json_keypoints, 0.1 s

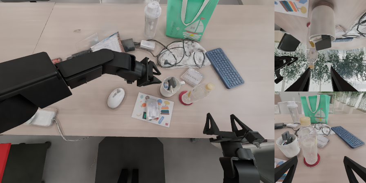R 336 -383 191, 97 -4 -26, -5 -100 0, 88. L 495 -148 196, -3 -83 -56, 100 1 -5, 37. Camera 304 -64 625, 29 1 -96, 1 -100 -1
{"right": {"points": [220.5, -378.1, 221.7, 338.9, -329.5, 191.0, 334.0, -437.2, 191.0]}, "left": {"points": [498.1, -48.9, 263.3, 523.4, -148.0, 194.4, 466.7, -148.3, 197.4]}}

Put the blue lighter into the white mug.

{"right": {"points": [220.6, -378.1, 221.6, 339.0, -329.2, 191.0, 334.1, -437.5, 191.0]}, "left": {"points": [497.9, -49.6, 268.1, 522.8, -149.1, 199.8, 466.9, -149.1, 202.5]}}
